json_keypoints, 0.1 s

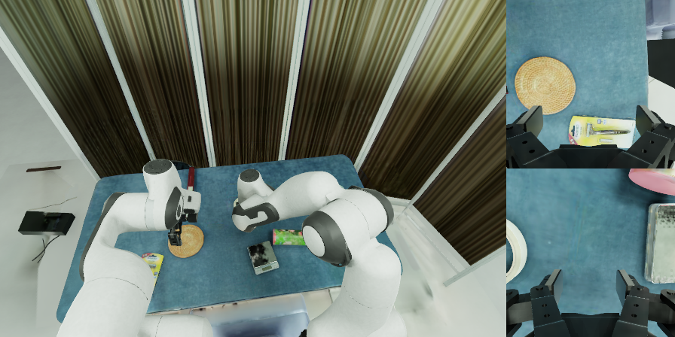R 475 14 90, 2 0 -100, -97 -25 -2, 50. L 323 252 298, -3 0 -100, -100 1 3, 85. Camera -128 33 1139, 66 -3 -75, -4 -100 1
{"right": {"points": [473.1, 14.3, 210.1, 509.1, 23.0, 90.8, 441.6, 5.7, 89.5]}, "left": {"points": [326.7, 252.2, 418.0, 270.5, 253.1, 299.7, 375.4, 251.8, 296.4]}}

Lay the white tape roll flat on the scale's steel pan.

{"right": {"points": [517.4, 20.7, 204.4, 551.0, 30.2, 84.3, 483.8, 11.0, 84.4]}}
